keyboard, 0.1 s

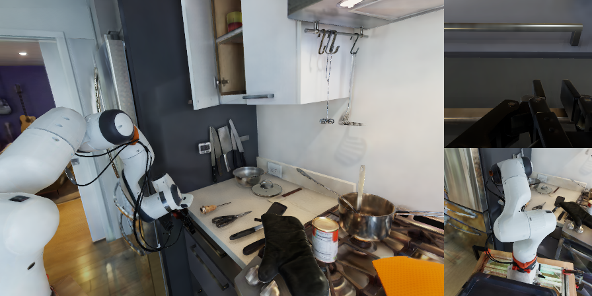R -210 654 963, 28 94 18, -54 0 84, 23. Camera 566, -2 24 97, 100 9 0

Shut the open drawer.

> x1
